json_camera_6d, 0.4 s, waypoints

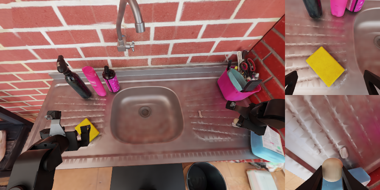R 418 118 490, 10 39 91, 57 -78 27, 27. L -260 131 445, -3 -20 98, 100 -7 2, 99. Base. Camera 598, -1 -51 -86
{"right": {"position": [0.418, 0.118, 0.490], "rotation": [-0.818, -0.489, 0.303, 0.566, -0.779, 0.269], "gripper": 0.027}, "left": {"position": [-0.260, 0.131, 0.445], "rotation": [-0.061, -0.978, -0.199, 0.998, -0.065, 0.016], "gripper": 0.099}, "base": [0.000, 0.000, 0.000]}

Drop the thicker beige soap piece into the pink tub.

{"right": {"position": [0.480, 0.032, 0.467], "rotation": [-0.967, -0.191, 0.166, 0.216, -0.965, 0.149], "gripper": 0.016}, "left": {"position": [-0.260, 0.131, 0.445], "rotation": [-0.061, -0.978, -0.200, 0.998, -0.065, 0.015], "gripper": 0.099}, "base": [0.000, 0.000, 0.000]}
